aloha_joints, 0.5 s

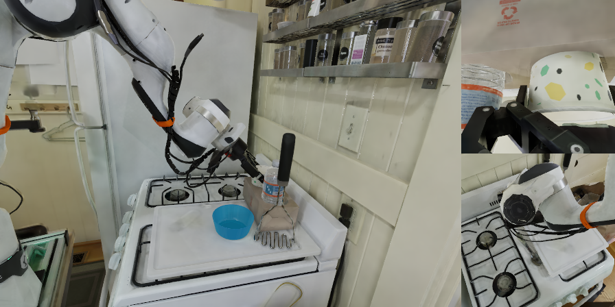R joints 0 20 7 -116 -87 152 109, 705 45 171, 65 -36 -67, 48 88 -1, 81. Camera 259 -536 493, 45 83 -32, 89 -46 6
[0.000, 0.345, 0.130, -2.027, -1.519, 2.658, 1.907, 0.94]

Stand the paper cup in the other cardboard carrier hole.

[0.004, 0.380, 0.127, -2.008, -1.573, 2.662, 1.985, 0.94]
